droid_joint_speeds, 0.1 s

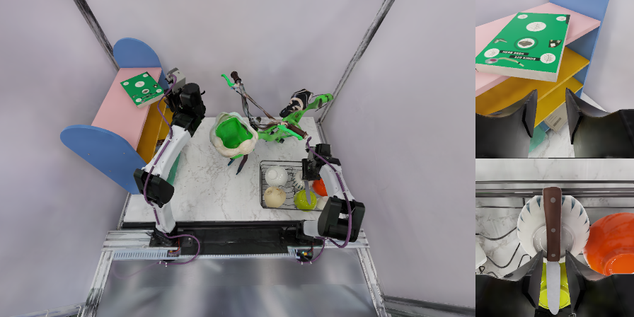R joints -13 80 56 -45 -3 -8, 273 -359 96, 37 -1 -93, -5 -100 0, 29. L joints -23 109 118 -8 -73 1, 495 277 424, 64 77 -1, 77 -64 -2, 36. Camera -137 -7 960, 52 0 -85, -1 -100 0

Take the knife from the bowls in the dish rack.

[0.02, -0.02, -0.01, 0.00, 0.01, 0.02, 0.65, 0.00, -0.03, -0.04, 0.02, 0.00, 0.00, 0.57]
